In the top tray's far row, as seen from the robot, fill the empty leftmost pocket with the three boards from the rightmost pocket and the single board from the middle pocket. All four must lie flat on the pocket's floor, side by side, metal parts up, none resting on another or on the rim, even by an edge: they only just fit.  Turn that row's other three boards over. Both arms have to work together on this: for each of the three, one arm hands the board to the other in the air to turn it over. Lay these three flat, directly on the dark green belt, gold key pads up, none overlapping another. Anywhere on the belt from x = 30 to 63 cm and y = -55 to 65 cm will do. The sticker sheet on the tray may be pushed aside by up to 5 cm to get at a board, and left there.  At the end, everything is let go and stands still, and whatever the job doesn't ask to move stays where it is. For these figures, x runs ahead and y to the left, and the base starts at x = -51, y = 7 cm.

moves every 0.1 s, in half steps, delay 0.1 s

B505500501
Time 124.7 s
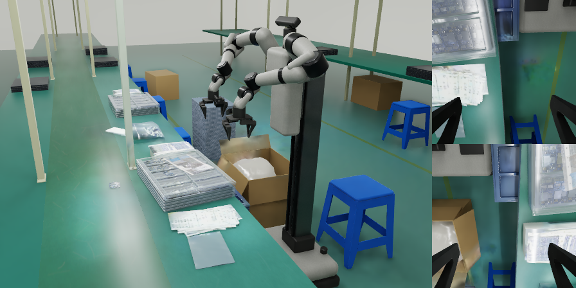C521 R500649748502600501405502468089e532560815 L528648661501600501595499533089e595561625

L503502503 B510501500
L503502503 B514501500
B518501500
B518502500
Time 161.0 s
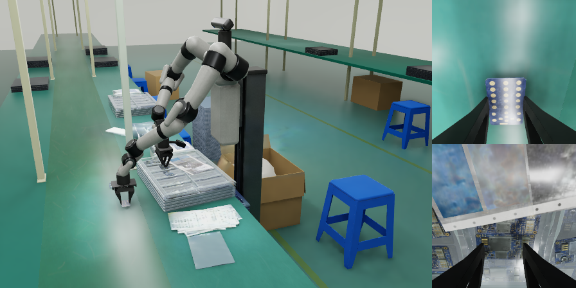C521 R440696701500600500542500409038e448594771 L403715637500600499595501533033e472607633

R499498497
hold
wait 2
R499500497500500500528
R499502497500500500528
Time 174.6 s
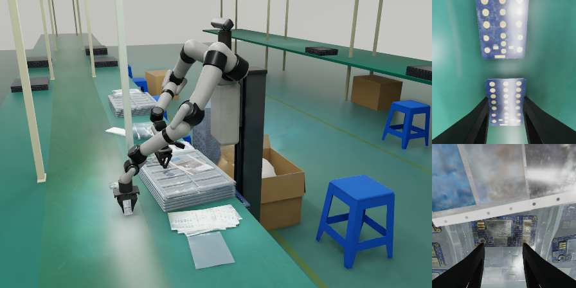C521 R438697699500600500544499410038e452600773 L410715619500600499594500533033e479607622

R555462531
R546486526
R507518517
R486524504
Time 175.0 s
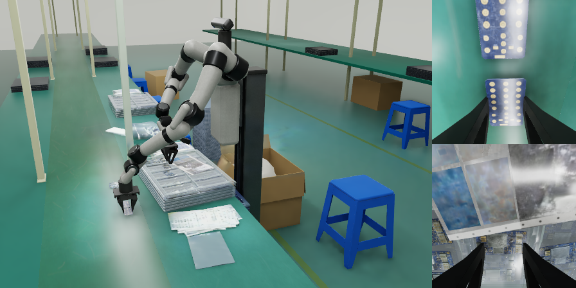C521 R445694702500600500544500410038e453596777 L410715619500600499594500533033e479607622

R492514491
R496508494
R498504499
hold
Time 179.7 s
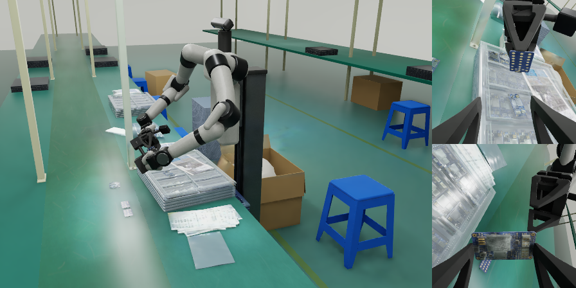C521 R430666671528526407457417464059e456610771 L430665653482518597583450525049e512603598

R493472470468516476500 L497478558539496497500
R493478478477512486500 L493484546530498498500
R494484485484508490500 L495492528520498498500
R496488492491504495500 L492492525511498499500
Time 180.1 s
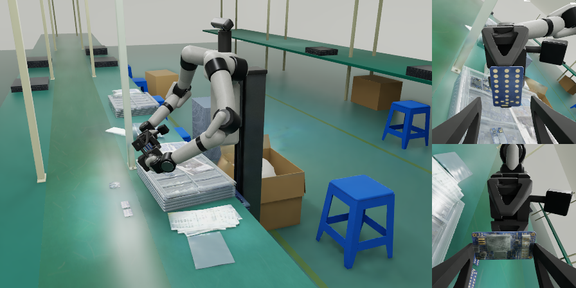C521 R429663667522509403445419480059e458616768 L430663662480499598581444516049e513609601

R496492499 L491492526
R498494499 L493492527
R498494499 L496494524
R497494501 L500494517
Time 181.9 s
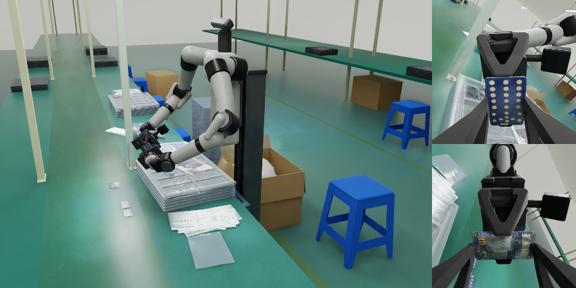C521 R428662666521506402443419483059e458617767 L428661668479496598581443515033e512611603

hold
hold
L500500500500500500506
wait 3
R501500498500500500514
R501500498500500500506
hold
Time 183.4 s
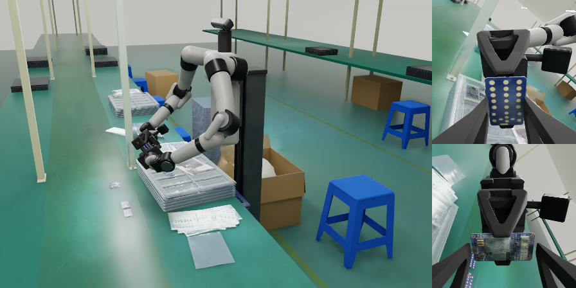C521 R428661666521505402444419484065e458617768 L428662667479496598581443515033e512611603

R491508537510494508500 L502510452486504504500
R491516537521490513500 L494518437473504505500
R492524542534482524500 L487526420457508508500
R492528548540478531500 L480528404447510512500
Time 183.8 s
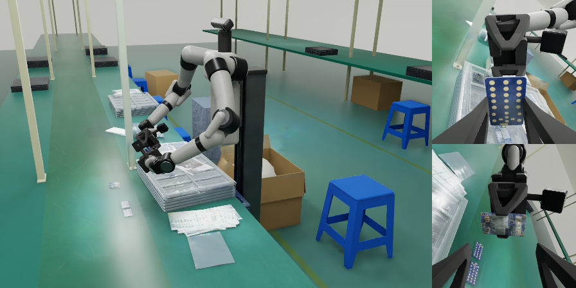C521 R427664674526518405451418471065e457612771 L430666658483511598583448520033e511607601

R491532552545476535500 L478534391441510511500
R491536556549476536500 L481536388437510510500
R488534559548474538500 L480538385437508512500
R487532561548474538500 L480536385437510512500
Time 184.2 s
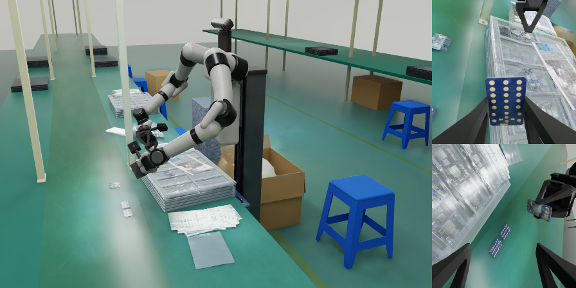C521 R427669683533549419475422443065e453603775 L427674640488546588588463531033e508600598

R487534561549474536500 L481538388437510510500
R488534559547474535500 L483536390439512511500
R486534561548476538500 L481538394439512511500
R486532559548476538500 L481540401439510511500
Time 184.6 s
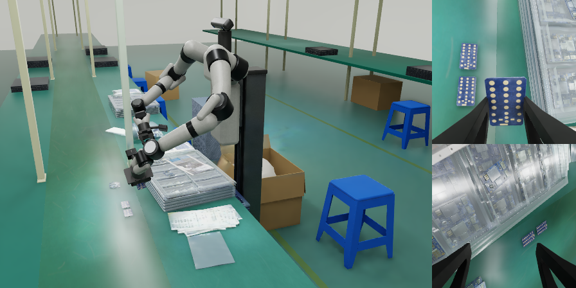C521 R425677695529579447505443418065e451594777 L425682617490579560592485535033e505594597

R486530561547474535500 L476556428440510503500
R482528559547476535500 L473572444440508496500
R483524549543478534500 L467580478448504491500
R486520540540478533500 L465582503456502487500
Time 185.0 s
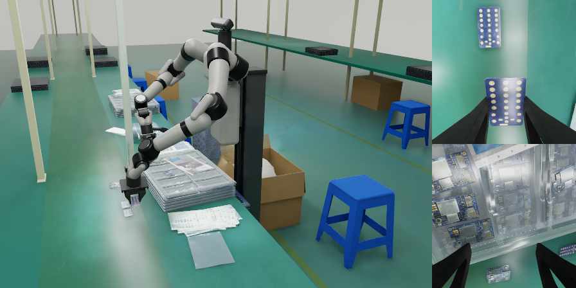C521 R423684707512598484533481407065e450590778 L421698600495598517594499533033e497596602

R485522531528484524500 L471570511467502491500
R485524525518490515500 L476556515480502495500
R482532511510496508500 L489544507491500497500
R484540503505498504500 L500538500
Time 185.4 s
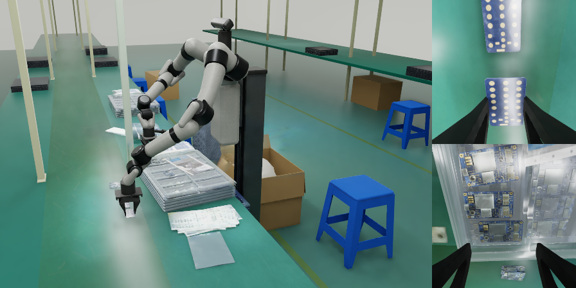C521 R420688712501600499541498409065e450591777 L416709602499600500595501531033e488603610

R491536497 L498518499
R492528493 L496504501
R491512497 L493498502
R494504498 L494496500
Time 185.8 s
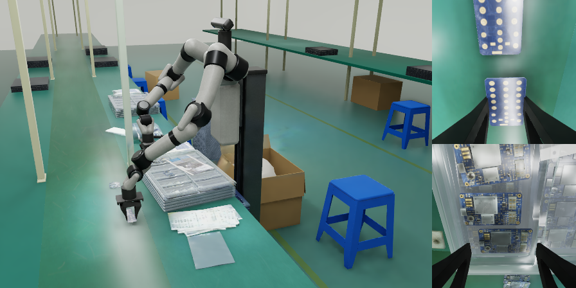C521 R419694712501600500542500409065e450595774 L417713602501600499594500533033e486606613

L497496497
L497498497
hold
L499498497
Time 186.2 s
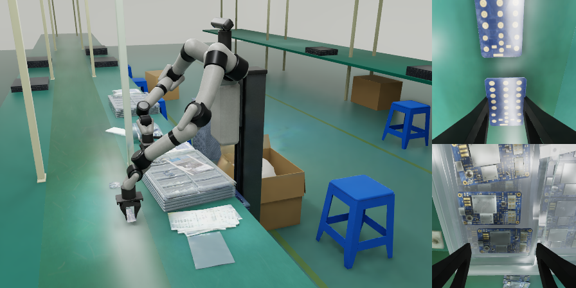C521 R419694712500600500542500409065e450595774 L417713602501600499595500533033e486606613

hold
hold
hold
hold
R499506497500500500473 L500504500
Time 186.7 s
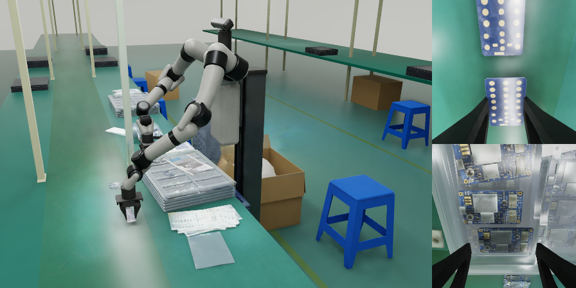C521 R419694712500600500542500409065e449596774 L417713602500600499594500533033e486606613

R498510495500500500473 L500508500
R498514495500500500486 L499510497
R498516495 L500512500
R497512497 L501508503
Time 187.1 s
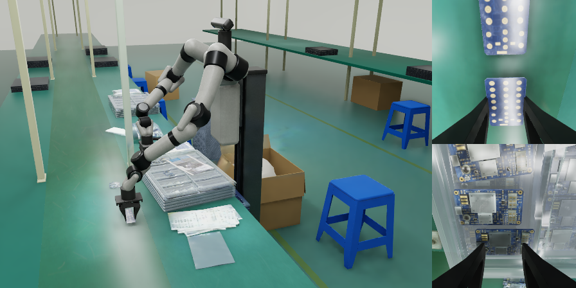C521 R418697711500600501542501409038e449597773 L416714601500600499595500533033e485606614

R501508498 L503504503
R502504505
R504504514
R506504519
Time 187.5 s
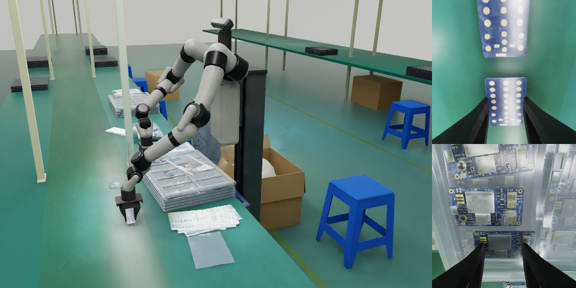C521 R418698711500600500542500409038e449598772 L416714601500600499595500533033e485607615

R508504526501498498500
R506504519
R506504513
R506504508
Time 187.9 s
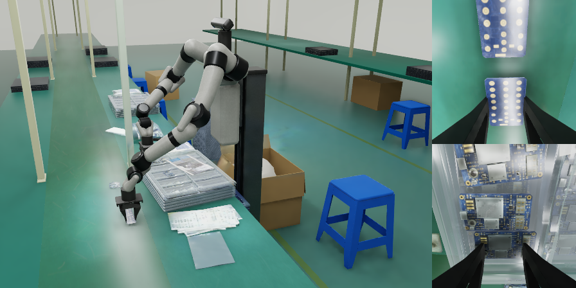C521 R418698713500600499543499410038e450597773 L416715601500600499595500533033e485607615

R506504508
R504504508
R506504508
R504504508
R502502505
R503502503
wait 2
R503494503
R505486504
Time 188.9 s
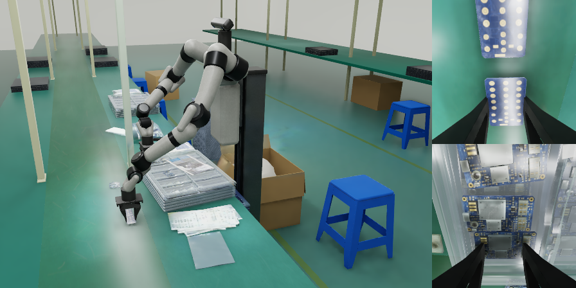C521 R418698714500600499543499410038e450597774 L417715601500600499595500533033e485607615

R511472499
R517460489
R501478484
R481500487
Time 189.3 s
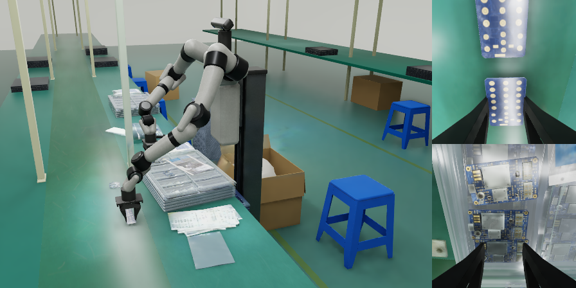C521 R422695715502600501543500410038e451595776 L417715601500600499595500533033e485607615

R479512488
R484508480
R489500482
R493494485
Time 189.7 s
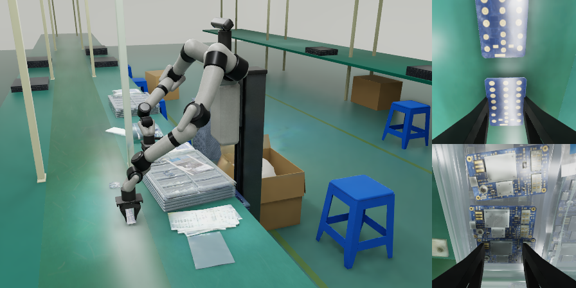C521 R420697716501600502543501410038e450596775 L417715601500600499595500533033e485607615

R492492487
R492492487
R492492487
R492492487
R492494491
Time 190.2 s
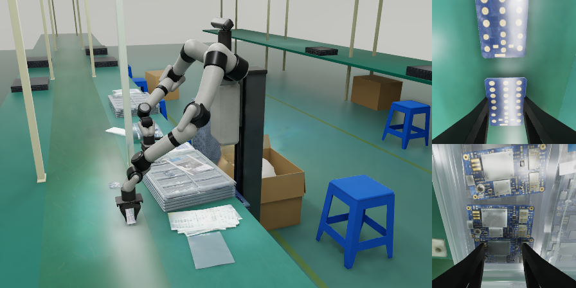C521 R420697715501600501543500410038e450596774 L417715601500600499595500533033e485607615

R496496494
R495496496
R497496497
R496498499
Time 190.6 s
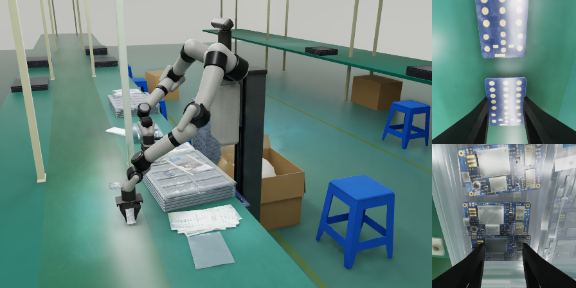C521 R420697714501600500543500410038e450596774 L417715601500600499595500533033e485607615

R498498499
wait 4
R497504503
R492506504500502500500
R493508502
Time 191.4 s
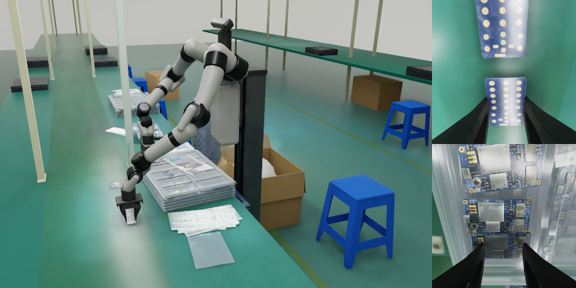C521 R419697714501600500543500410038e450596774 L417715601500600499595500533033e485607615

R496508499
R506506496
R508506496
R511506498
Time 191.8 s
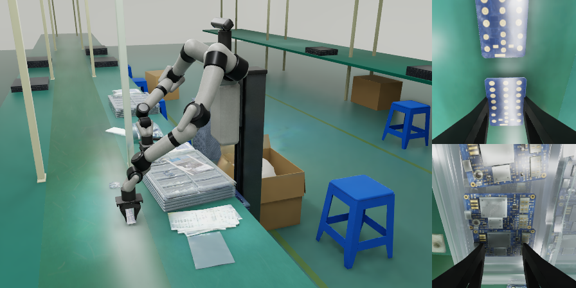C521 R418697714500600500542500409038e450597774 L417715601500600499595500533033e485607615

R515506499
R511504499
R508504501
R508506503
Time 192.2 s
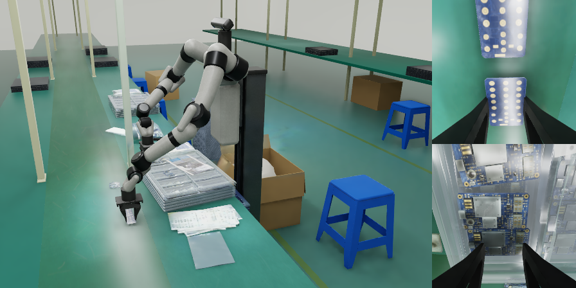C521 R418697713500600499542499409038e450597774 L417715601500600499595500533033e485607615

R509506503
R509506503
R508504503
R504502501
hold
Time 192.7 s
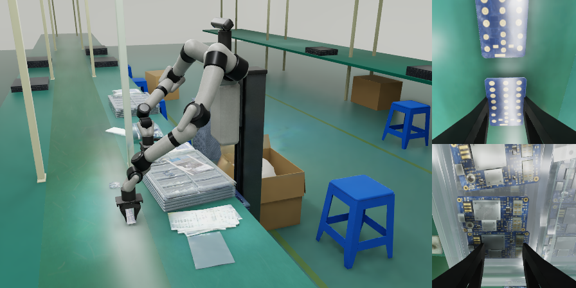C521 R419698713500600500542499409038e450597774 L417715601500600499595500533033e485607615

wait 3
R507502498
R510502495
R510502497
R507502498
R506494500
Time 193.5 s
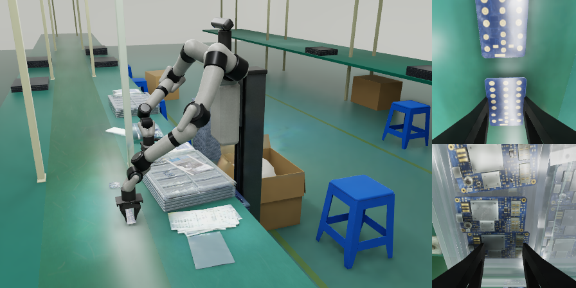C521 R420698713499600500542500409038e450597774 L417715601500600499595500533033e485607615

R508488501
R506474508
R499460515
R490480509
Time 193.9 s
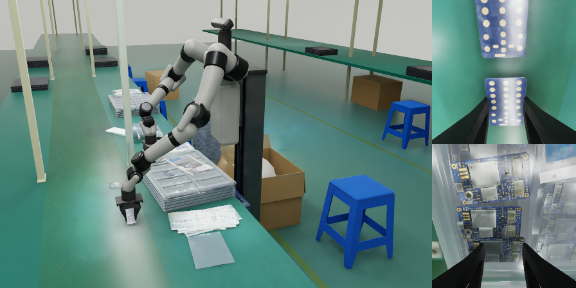C521 R423695714502600500543499409038e451596775 L417715601500600499595500533033e485607615

R479504499
R480514491
R485512488
R486504491
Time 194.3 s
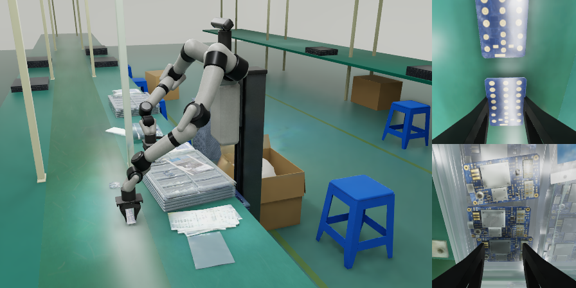C521 R422696715501600501542500409038e451595776 L417715601500600499595500533033e485607615

R489498494
R491494495
R491494495
R491494495
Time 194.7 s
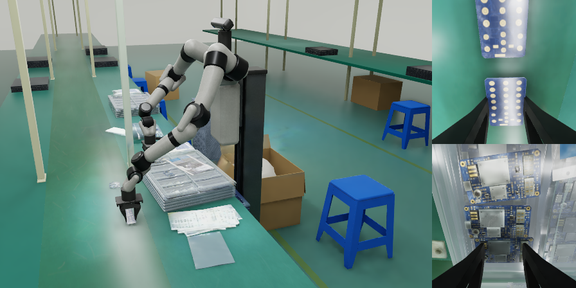C521 R421697715501600501542500409038e451596775 L417715601500600499595500533033e485607615

R491496495
R494498498
R496498499
hold
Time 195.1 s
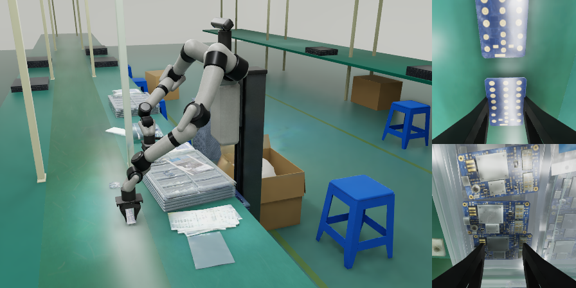C521 R421697714501600500542500409038e451596775 L417715601500600499595500533033e485607615

hold
R498500499500500500528
R498500499500498500528
R496502501500498500516
R494504500
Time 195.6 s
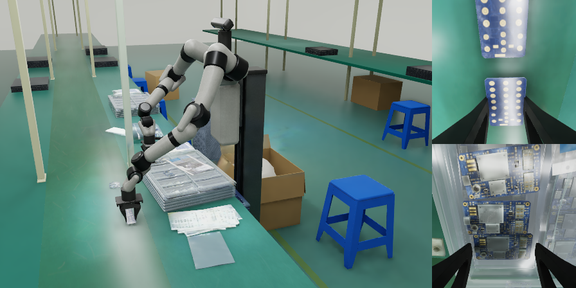C521 R421697714501600500543500410064e450596775 L417715601500600499595500533033e485607615

R492504497
R494502498
R496504499
R498506499
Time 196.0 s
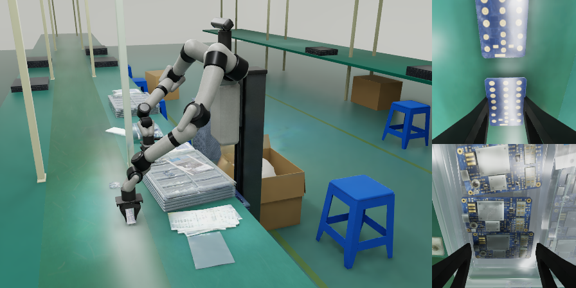C521 R420697714501600500543499410065e450597774 L417715601500600499595500533033e485607615

R498506499
R499506502
R499506502
R501506503
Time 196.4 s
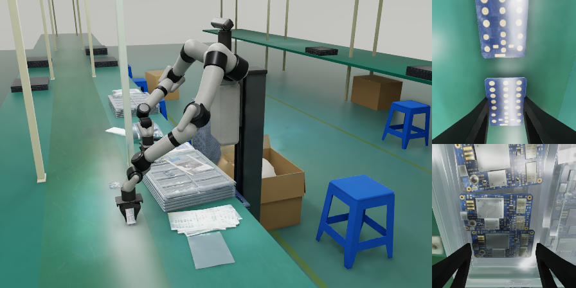C521 R419698714500600500543499410065e450597774 L417715601500600499595500533033e485607615

R503506503
R503504503
R503504503
R503504503
R503504503
R503504503
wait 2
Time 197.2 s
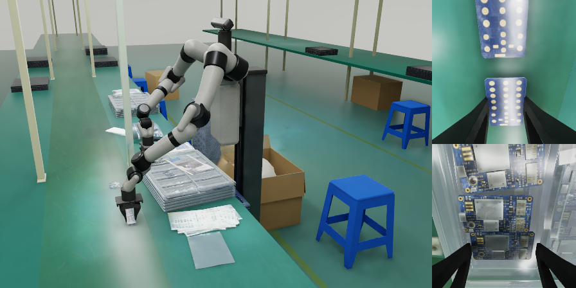C521 R419698714500600500543500410065e450597774 L417715601500600499595500533033e485607615

hold
R500500500502500501489 L500500500500500500517
R500500500502500501489 L500500500500500500517
R501500498500500500494 L500500500500500500512
R501500498500502500495
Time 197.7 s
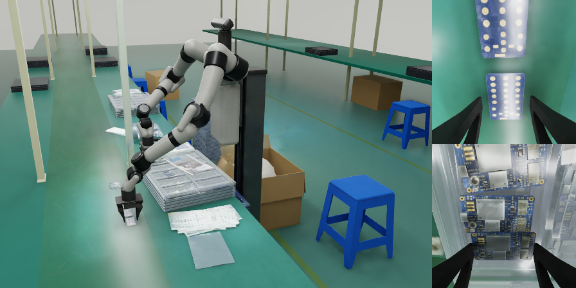C521 R419698714500600500543500410060e450598774 L417715601500600499595500533048e485607615

R503500499500500500495
R502500501500500500495
R500500500500500500505
R493492496 L500486500
R484484492 L500472500
R484470490 L512466483
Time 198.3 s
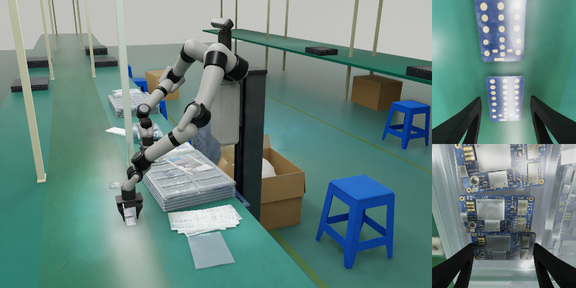C521 R419698714501600501543500410059e450597773 L416714603500600500595500532049e486606613

R480454491 L519458462
R493446472 L542454440
R506444458 L556452428
R530464424500500500500 L565448415
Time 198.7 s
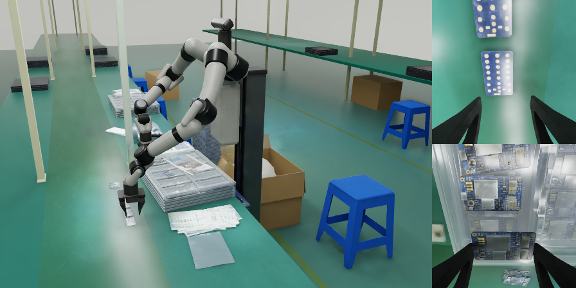C521 R417691710501600501542501409059e448595772 L421706598499600500595501531049e492600606

R548484402501500498500 L567442411
R562492380 L557448426
R564492374498498495500 L546458440
R564494376 L533472460
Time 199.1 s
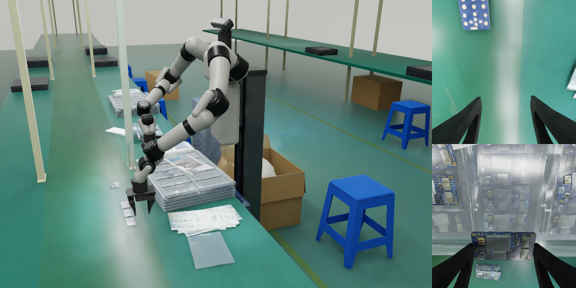C521 R426687692501600503542502409059e446599765 L433696582501600499594500533049e502590597

R566496377498498495500 L521480476
R569498380500498494500e491536415 L508490490
R567496379e492530406 L501494498
R561492377499498497500
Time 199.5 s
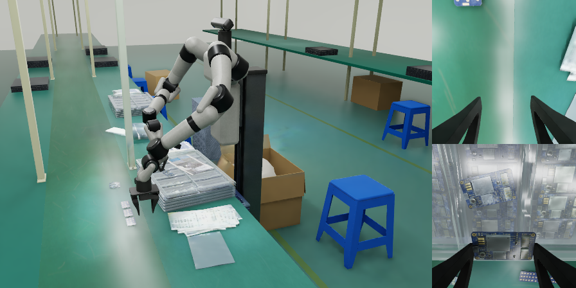C521 R440688669505600504542501409059e445608750 L437693578501600499594500533049e506587595

R555488377499500497500
R555494394
R556498409498498495500e502500414
R537504430e497486427
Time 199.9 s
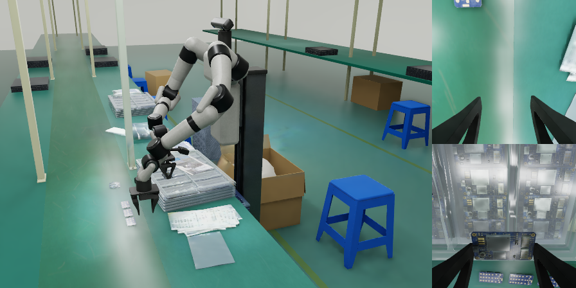C521 R450687647507600504542501409059e446614732 L437693578501600499594500533049e506586595

R518504443498498499500
R500512458
R495526471
R493528485
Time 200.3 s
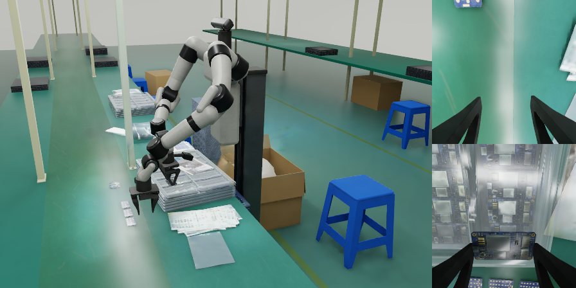C521 R454690637508600504543500410059e446613721 L437693578501600499594500533049e506586595

R492522491e500492481
R492514491e497490484
R492508491
R494508492
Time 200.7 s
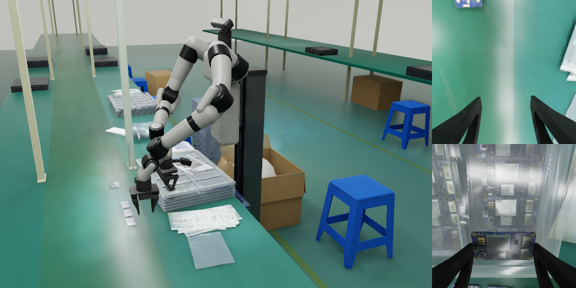C521 R452695636508600504542500409059e447613718 L437693578501600499595500533049e506586595

R494510494
R497504497
R499500496
hold
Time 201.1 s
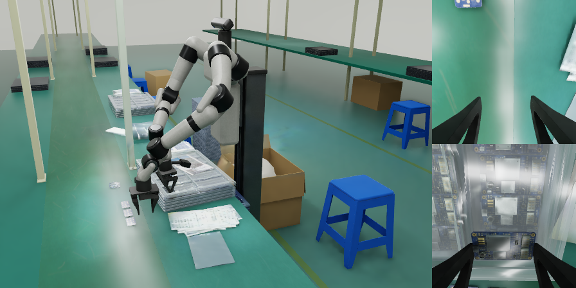C521 R452697636508600504543501410059e447612717 L437693578501600499595500533049e506586595

hold
hold
hold
hold
hold
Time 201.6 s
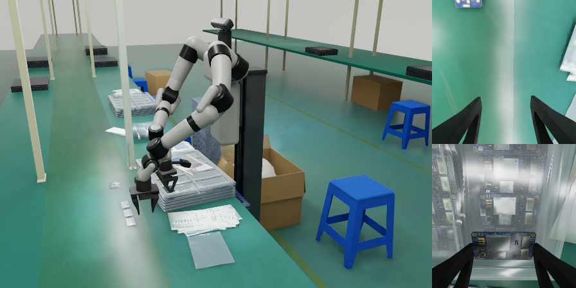C521 R452697636508600504543500410059e447612717 L437693578501600499595500533049e506586595

hold
R498504499
R496508499
R497506497
R497504497
